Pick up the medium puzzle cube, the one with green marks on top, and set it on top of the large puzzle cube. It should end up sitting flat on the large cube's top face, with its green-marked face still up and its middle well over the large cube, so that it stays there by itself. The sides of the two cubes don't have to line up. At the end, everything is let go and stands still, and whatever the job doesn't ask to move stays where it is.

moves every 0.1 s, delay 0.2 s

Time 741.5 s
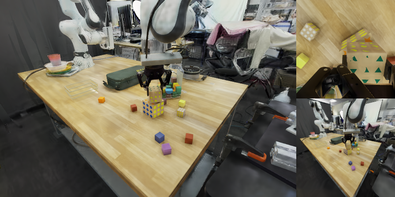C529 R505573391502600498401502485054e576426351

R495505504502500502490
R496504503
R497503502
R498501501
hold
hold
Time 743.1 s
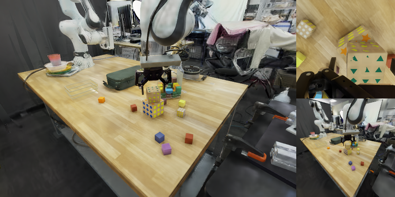C529 R503574392500600500401500486087e575427350

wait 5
R501490500
R501480500
R501458500
R501437499
R504434497
R505439494
R507456491497500499500
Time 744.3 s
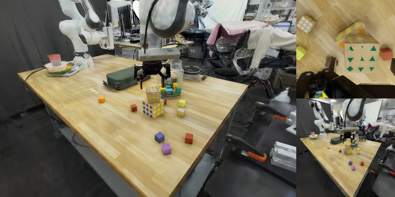C529 R502564395499600503401500486087e578423348

R508471490496499499500
R508484489496499499500
R508491489495499499500
R508494489495499499500
R508494490495499499500
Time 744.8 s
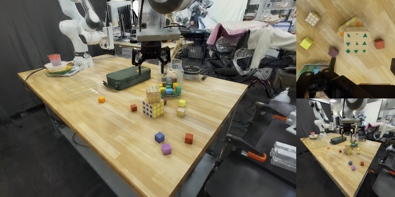C529 R501553395500600504401500486087e583418343

R507494490496499500500
R507494491496499500500
R506494492497498500500
R505494495
R503496497
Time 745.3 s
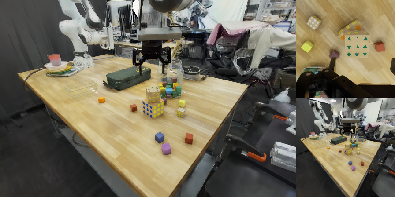C529 R503553393500600501401500486087e584418342

R501498499
hold
hold
R499502501
R499501501
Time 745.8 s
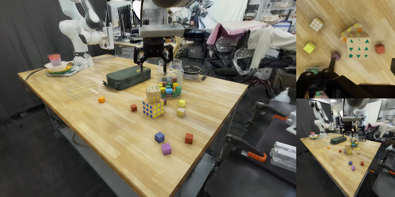C529 R504552392500600500401500485087e585417341

R499501501
R499501501
R499501501
R499501501
R499501501
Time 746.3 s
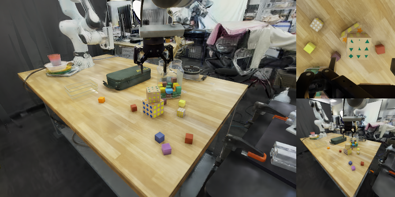C529 R504552392500600500401500485087e585417341

R499501501
R499501501
R499501501
R499501501
R499501501
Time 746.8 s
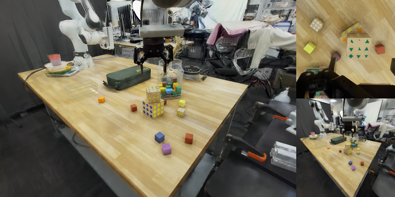C529 R504552392500600500401500485087e585417341

R499501501
R499501501
R499501501
R499501501
R499501501
done
